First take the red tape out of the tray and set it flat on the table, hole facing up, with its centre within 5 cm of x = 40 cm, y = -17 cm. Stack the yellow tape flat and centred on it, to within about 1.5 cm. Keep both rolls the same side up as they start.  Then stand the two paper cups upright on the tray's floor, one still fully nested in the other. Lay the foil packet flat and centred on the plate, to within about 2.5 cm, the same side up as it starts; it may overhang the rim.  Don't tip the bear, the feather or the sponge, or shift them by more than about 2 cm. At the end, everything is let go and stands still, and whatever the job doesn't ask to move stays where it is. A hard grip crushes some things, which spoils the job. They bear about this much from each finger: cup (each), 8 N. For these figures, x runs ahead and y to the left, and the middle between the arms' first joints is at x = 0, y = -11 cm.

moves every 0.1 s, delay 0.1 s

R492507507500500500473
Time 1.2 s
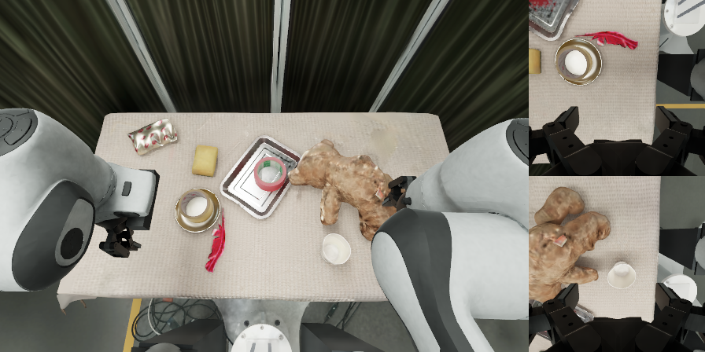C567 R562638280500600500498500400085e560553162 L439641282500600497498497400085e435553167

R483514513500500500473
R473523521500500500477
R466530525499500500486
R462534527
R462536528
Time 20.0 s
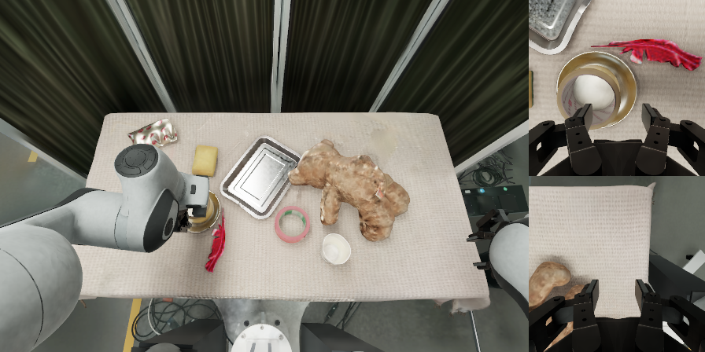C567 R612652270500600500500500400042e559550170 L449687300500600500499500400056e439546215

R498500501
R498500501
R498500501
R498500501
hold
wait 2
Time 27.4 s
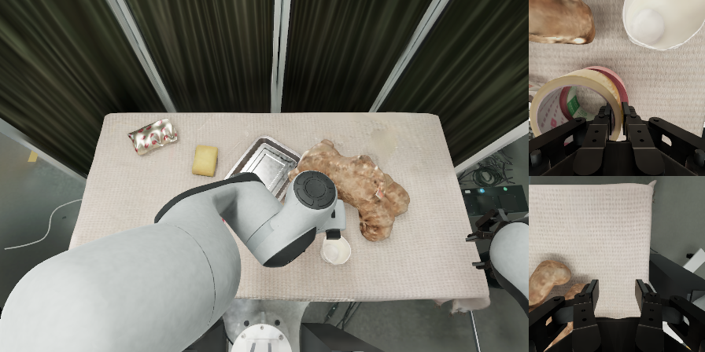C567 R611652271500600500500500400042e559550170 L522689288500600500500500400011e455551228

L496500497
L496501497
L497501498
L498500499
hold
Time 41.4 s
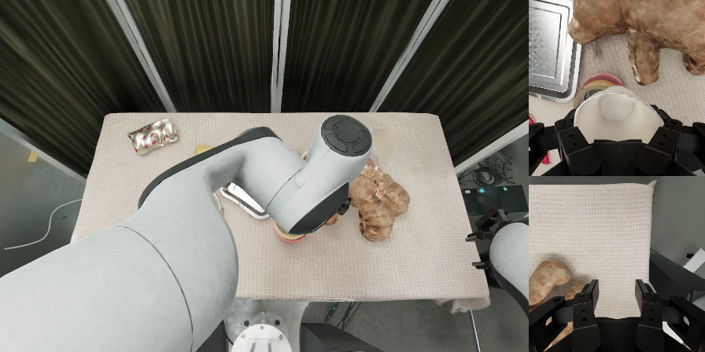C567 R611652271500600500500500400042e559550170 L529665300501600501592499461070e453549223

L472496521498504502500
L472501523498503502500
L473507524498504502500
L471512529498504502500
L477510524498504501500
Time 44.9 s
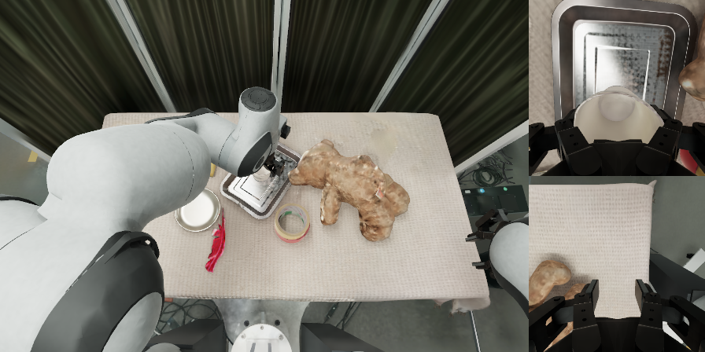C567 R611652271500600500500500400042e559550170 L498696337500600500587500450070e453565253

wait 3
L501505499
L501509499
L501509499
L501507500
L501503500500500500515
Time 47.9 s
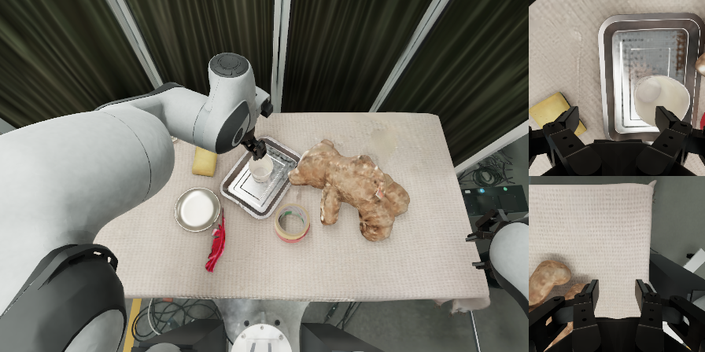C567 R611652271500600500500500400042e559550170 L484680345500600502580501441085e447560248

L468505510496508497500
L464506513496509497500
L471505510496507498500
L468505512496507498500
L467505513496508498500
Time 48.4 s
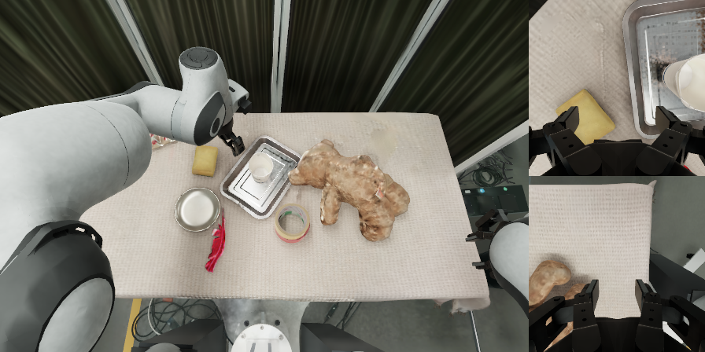C567 R611652271500600500500500400042e559550170 L470683351501600500573500432085e442562251

L463505515496509497500
L471504512496507497500
L469505513496507497500
L468505514496508498500
L464505516496509498500
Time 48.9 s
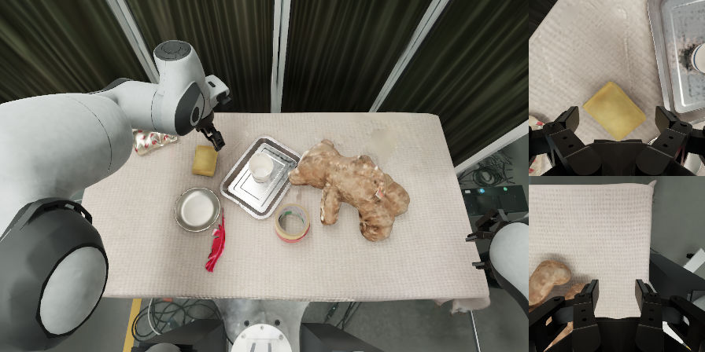C567 R611652271500600500500500400042e559550170 L458685356502600499567498425085e438564255

L472504512496507498500
L469505513496507497500
L468505515496508497500
L463506517496509497500
L471504514497507497500
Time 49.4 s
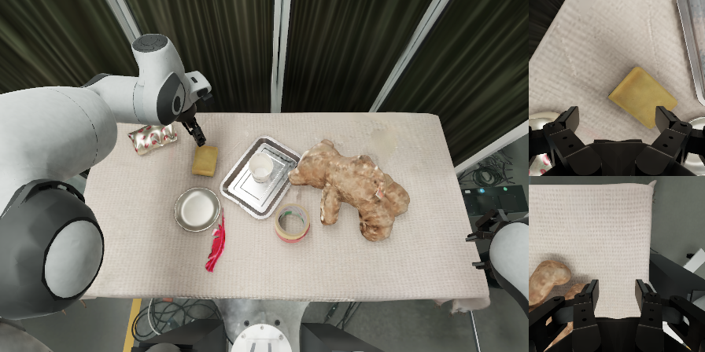C567 R611652271500600500500500400042e559550170 L445687362502600497558496419085e434568259

L470505515497507498500
L469505515496508498500
L464505517496510498500
L471504514496508498500
L469504515497508498500
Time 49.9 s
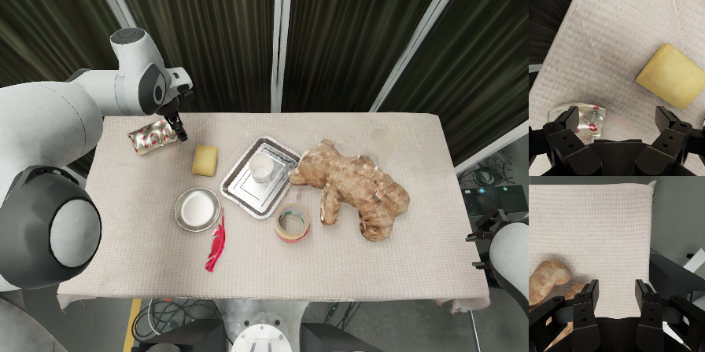C567 R611652271500600500500500400042e559550170 L433689368503600495550494413085e429574264

L471504515497508498500
L472504515497508498500
L474503514497507499500
L478502511497506499500
L482501509497505499500
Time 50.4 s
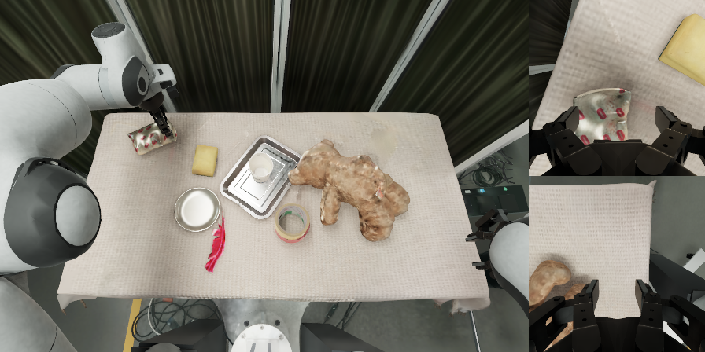C567 R611652271500600500500500400042e559550170 L422691373504600494542492409085e425580268

L486500507497504500500
L488500506497504500500
L489499505498503500500
L490499504498503500500
L489499503498503500500
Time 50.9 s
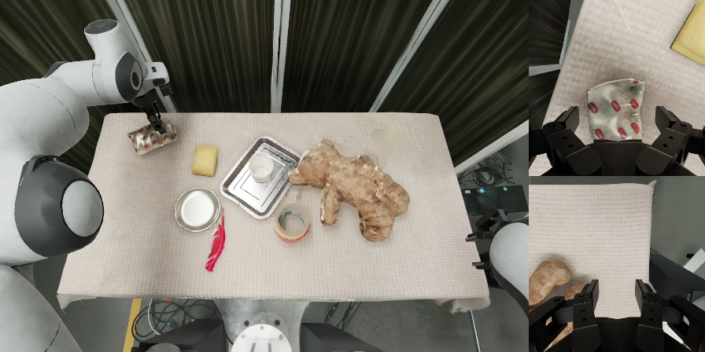C567 R611652271500600500500500400042e559550170 L417693376505600493538491408085e423584270

L489499502497503500500
L491498501497503500500
L494498501498502500500
L497497500
L498497499
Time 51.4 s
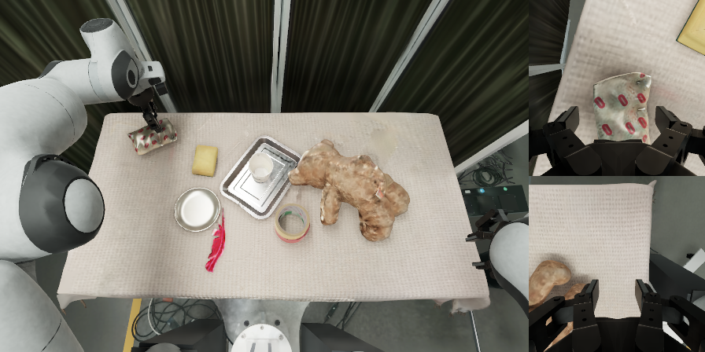C567 R611652271500600500500500400042e559550170 L414693378505600492536491407085e422586271

L499497498
L499497498
L499497498
L499498499
hold
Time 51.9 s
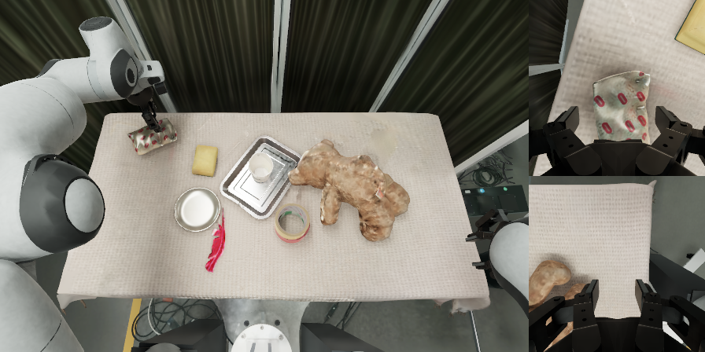C567 R611652271500600500500500400042e559550170 L414692377505599491536490407085e422586272

hold
hold
hold
hold
hold
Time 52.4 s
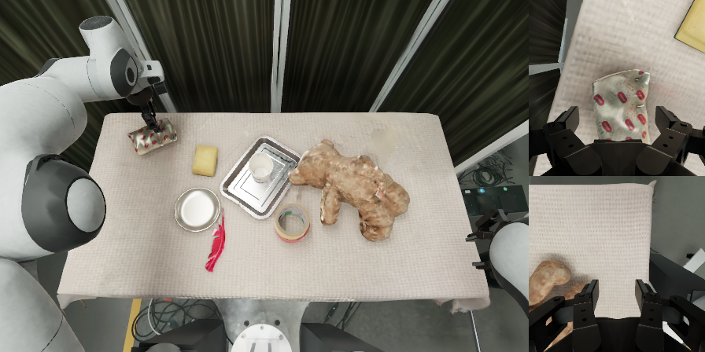C567 R611652271500600500500500400042e559550170 L414692377504599491535490407085e422586272

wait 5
L508505501500501500500
L515510502500503500500
L516516501
L513520501
L507522502
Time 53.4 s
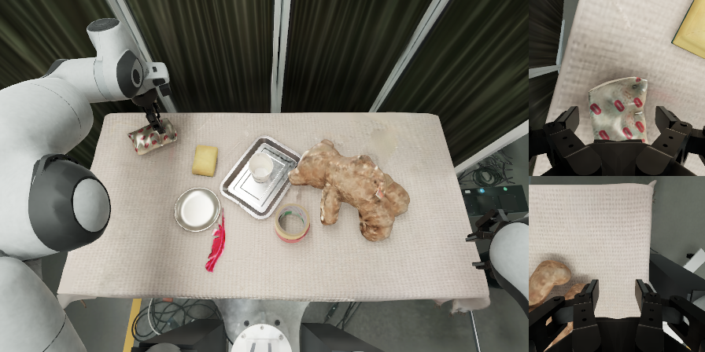C567 R611652271500600500500500400042e559550170 L417695377504599489533488406085e423587272

L501523503
L499523501
L499522500
L500515500
L501512497
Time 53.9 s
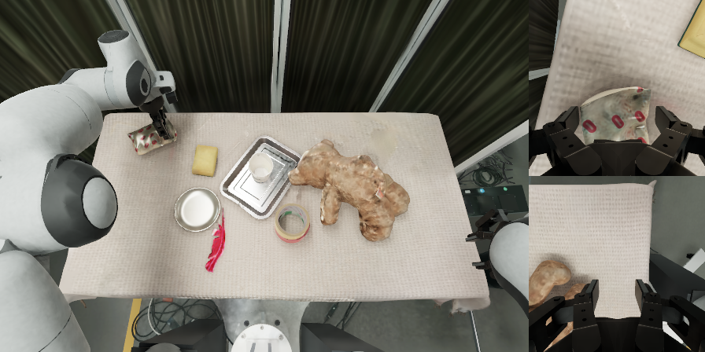C567 R611652271500600500500500400042e559550170 L418702376505599488533487406085e423591274

L502510495
L503509493
L502507494
L502507494
L501507495
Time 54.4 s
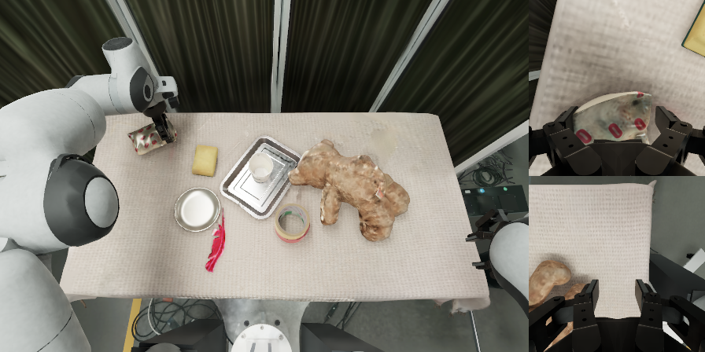C567 R611652271500600500500500400042e559550170 L419706375505599489533488406085e423591275

L501508496
L501509496
L500507497
L500506498
L500504498
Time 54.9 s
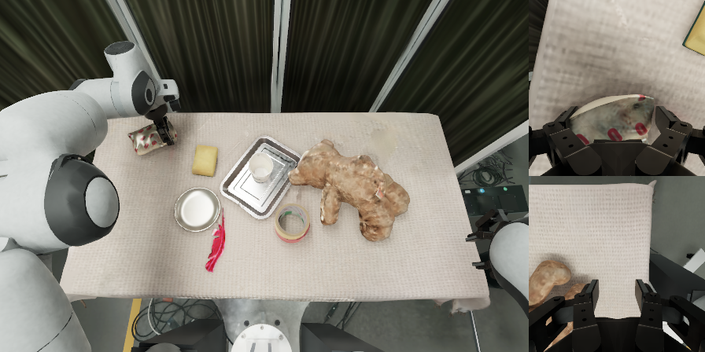C567 R611652271500600500500500400042e559550170 L420708374505599489532488406085e423592275

L500503499
L500502499
L500502499
L500502498
L500500497
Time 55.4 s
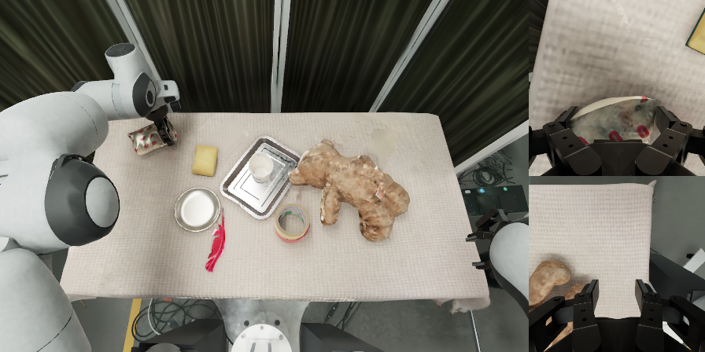C567 R611652271500600500500500400042e559550170 L420709375505599490532489406085e423592275

L499498498
L499497498
L499497498
L500497499
L500498499
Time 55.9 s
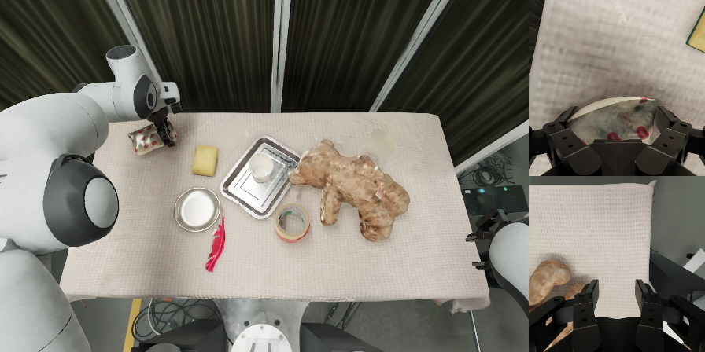C567 R611652271500600500500500400042e559550170 L420709374504599491532490406085e423591274

hold
hold
hold
hold
L500500500500500500470
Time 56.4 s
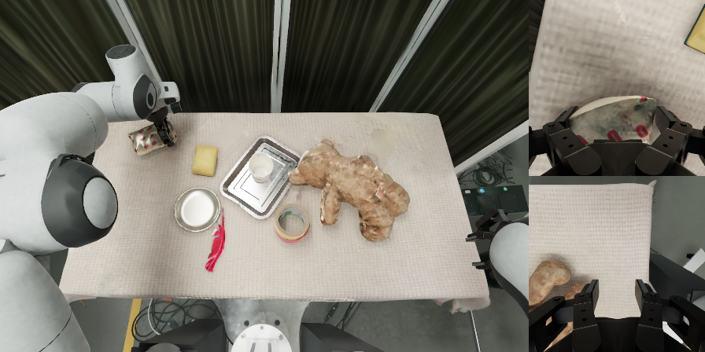C567 R611652271500600500500500400042e559550170 L419709374504599491533490406085e423590274

L500500500500500500470
L500500500500500500473
L500502499499500499481
L500502500499500499481
L500502500499500499481
L500502500
L500502500
L500502500
L500502500
L500488500
L500475500
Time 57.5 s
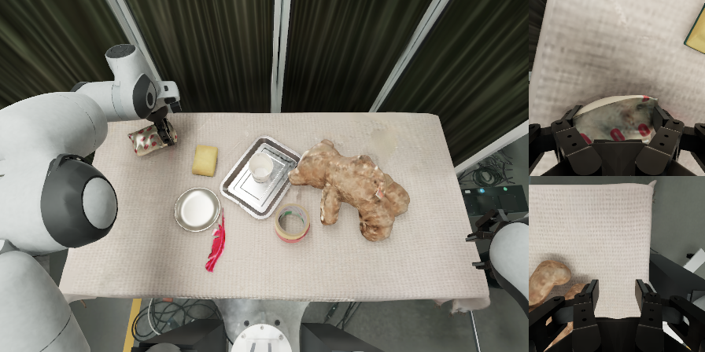C567 R611652271500600500500500400042e559550170 L419708374504599491533490406075e424589274

L507457491
L513441483
L522444471
L529453459
L533466451
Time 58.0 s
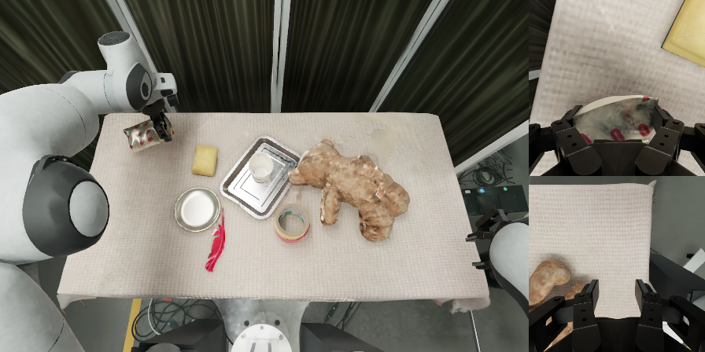C567 R611652271500600500500500400042e559550170 L422695370504599490532489406075e425582269

L526479459
L526485460
L527488461503499500490
L530489458503499500490
L525489466503499499490
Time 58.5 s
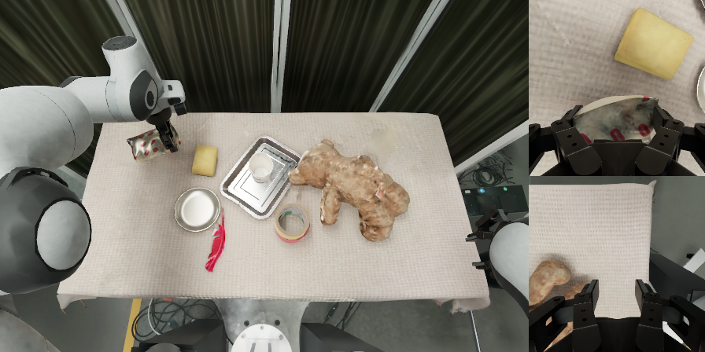C567 R611652271500600500500500400042e559550170 L430692358503599487532487406075e428571261

L527489465503499499490
L528490464504499499490
L531493460504499499490
L526493468504499500490
L526494466504499500490
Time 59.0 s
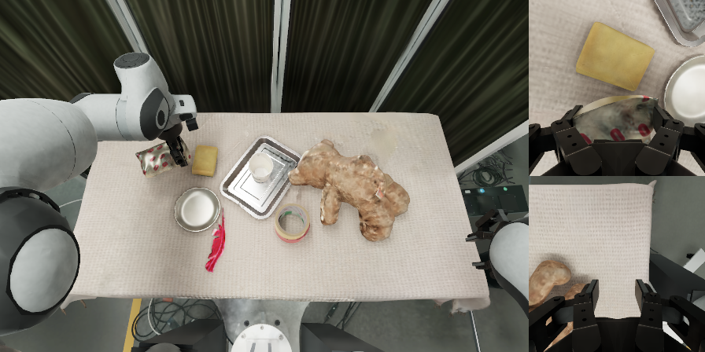C567 R611652271500600500500500400042e559550170 L439691346504599487532487406075e431564254

L526494465504499500490
L529496460503499499490
L524495468503499499490
L524496466504499499490
L524496464504498499490
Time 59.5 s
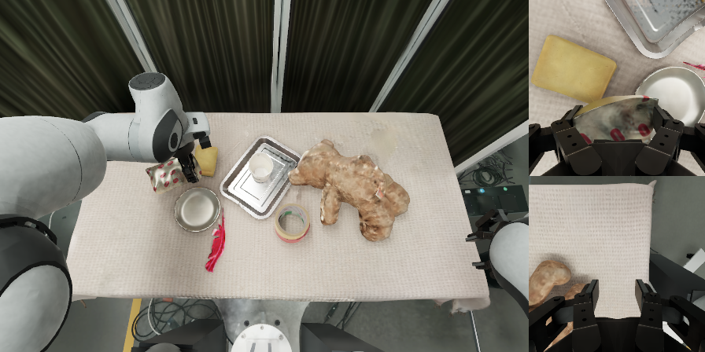C567 R611652271500600500500500400042e559550170 L448692334503599487531486406075e434559248

L526498459504498499490
L521497467504499500490
L520501468504499500490
L518504471504499500490
L517507473504499499490
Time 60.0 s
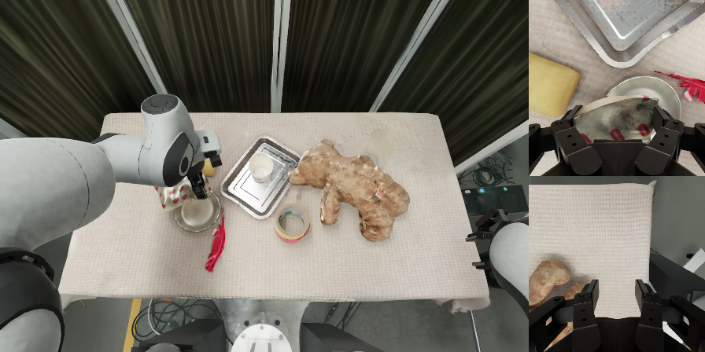C567 R611652271500600500500500400042e559550170 L455695321503599487532487406075e437555242

L516507475503499499490
L514504480503499499490
L511504486503499500490
L508504492504499500490
L507504496504499499490
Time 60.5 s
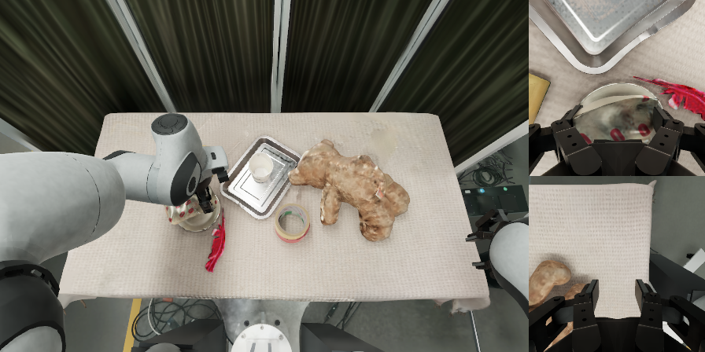C567 R611652271500600500500500400042e559550170 L459699314503599487532487406075e438555241

L505505498504499499490
L505506499503499499490
L505508499503499500490
L506509500503499500490
L506507501503499500490
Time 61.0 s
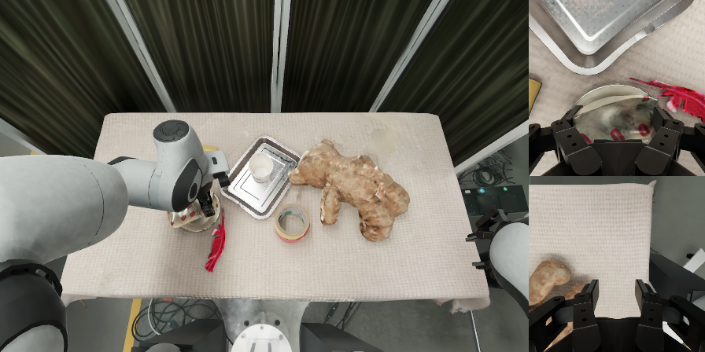C567 R611652271500600500500500400042e559550170 L459702312504599488532487406075e438555241

L505504502
L503502503503500500490
L502500503503500500490
L502500503503500500490
L502500502
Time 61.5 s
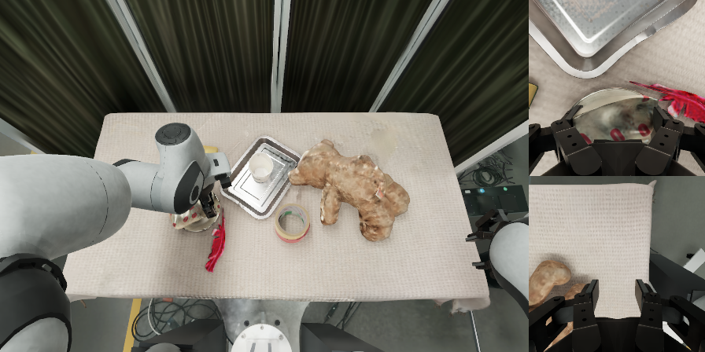C567 R611652271500600500500500400042e559550170 L460703312504599488533488406075e439555242

hold
hold
hold
hold
hold
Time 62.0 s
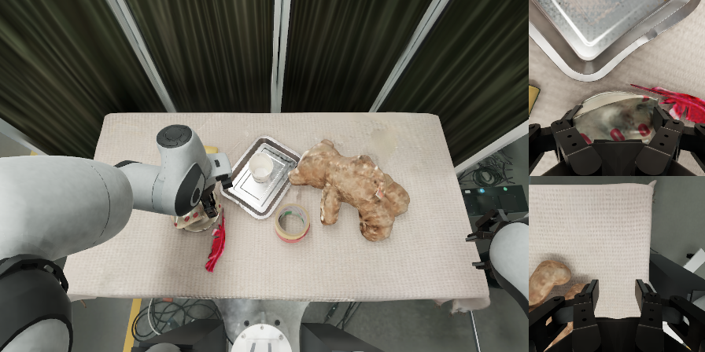C567 R611652271500600500500500400042e559550170 L461703313504599490533489406075e439556242

L499503500
L499508500
L499508500
L499507500
L500505501500500500514
L500503501500500500511
L500502501500500500511
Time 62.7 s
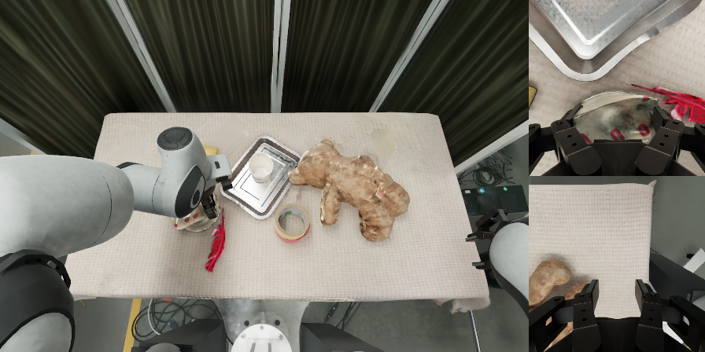C567 R611652271500600500500500400042e559550170 L461704312504599490533490406078e439556243

L500502501
L500502501
L500502501
L500502501
hold
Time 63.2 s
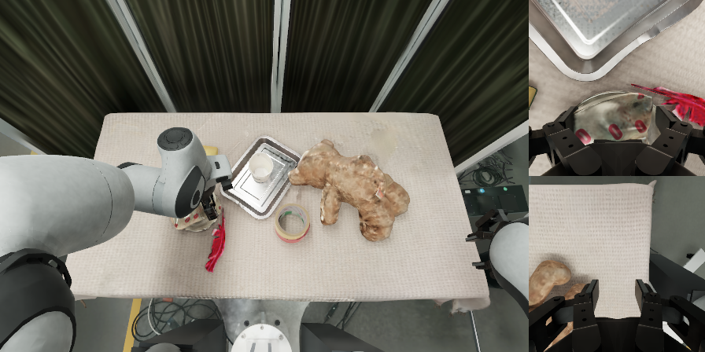C567 R611652271500600500500500400042e559550170 L460705312504599490533490406085e439556243

hold
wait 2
L505493503
L509486505
L511474505
L511462502
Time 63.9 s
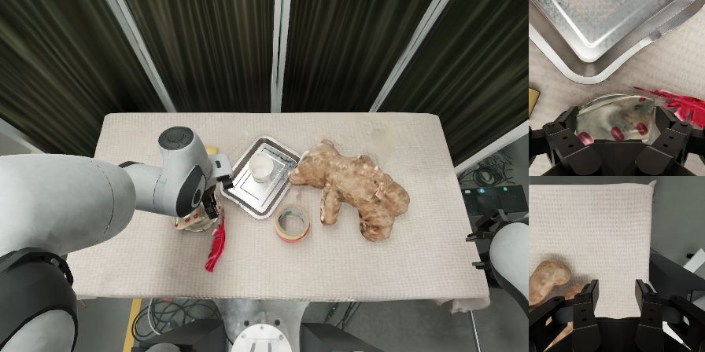C567 R611652271500600500500500400042e559550170 L461704314504600491532491406085e439556243

L506443493
L503428485
L497425464
L492428446
L491450448
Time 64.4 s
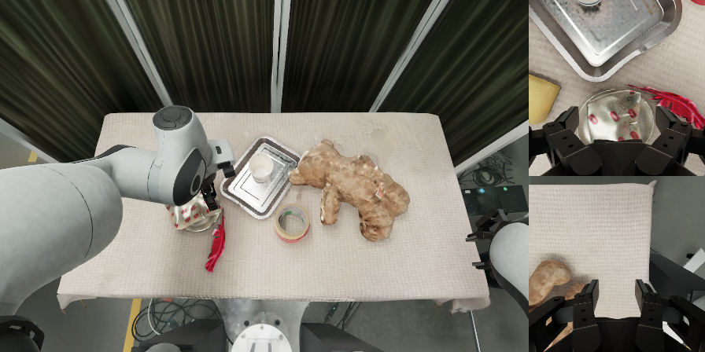C567 R611652271500600500500500400042e559550170 L463687314503600492534491406085e440550230

L490462447
L491470450
L494480461498502498500
L497487471498502498500
L499492480498502498500
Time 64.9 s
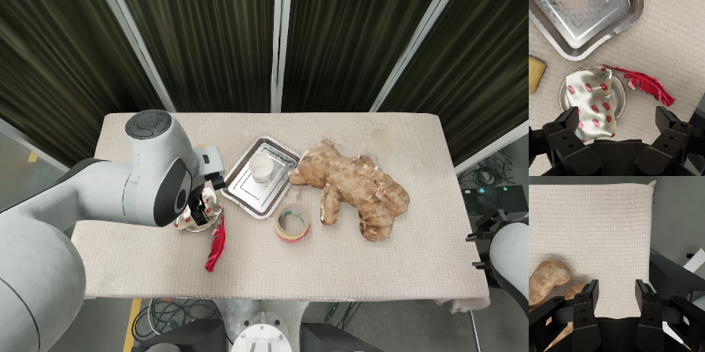C567 R611652271500600500500500400042e559550170 L460673301502600492535492407085e441545210

L501496484498502498500
L502498486498502498500
L502498487498502498500
L501497489498502498500
L501497492
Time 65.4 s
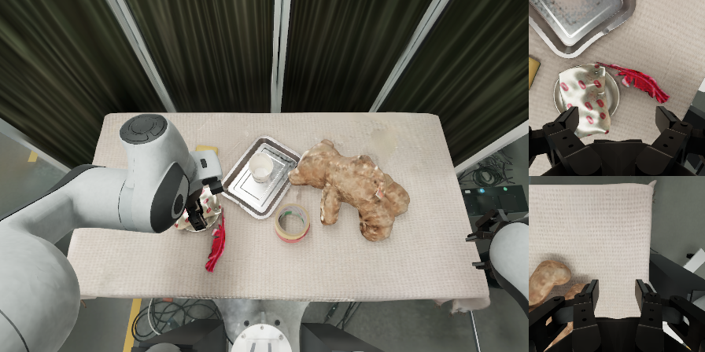C567 R611652271500600500500500400042e559550170 L460673298504599490534490406085e441545206

L500497496
hold
hold
L499501501
L499502502
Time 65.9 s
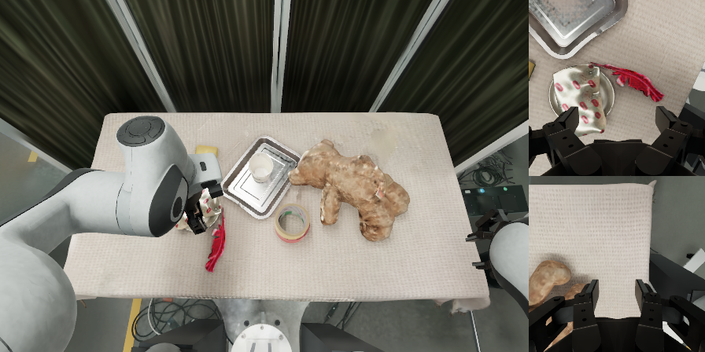C567 R611652271500600500500500400042e559550170 L460672297504599490532489406085e442545204

L499502502
L499502502
L500501502
L500501501
L501501501
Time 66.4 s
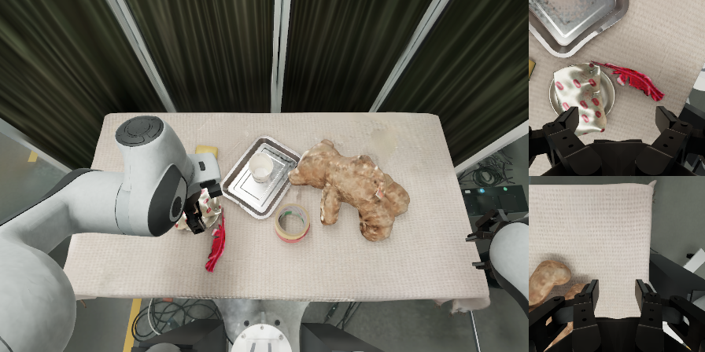C567 R611652271500600500500500400042e559550170 L460672297504599490533489406085e442545204

L501501501
L501501501
hold
hold
L500500502
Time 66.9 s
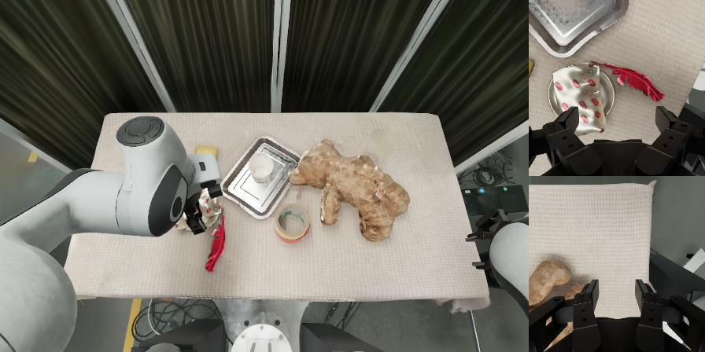C567 R611652271500600500500500400042e559550170 L460673297504599490533489406085e442545204

L500500502
L500500502
L500500502
L500500502
hold
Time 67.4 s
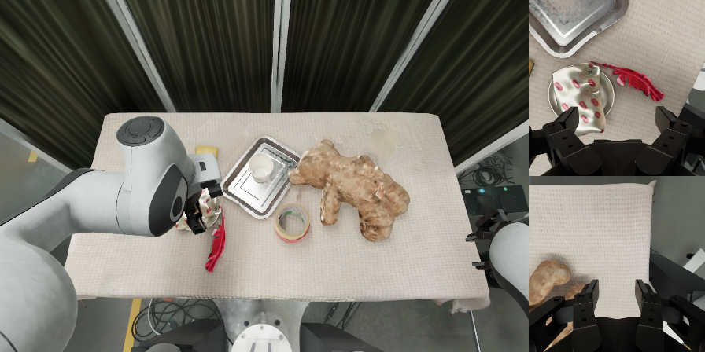C567 R611652271500600500500500400042e559550170 L460673297504599490533489406085e442545205

done
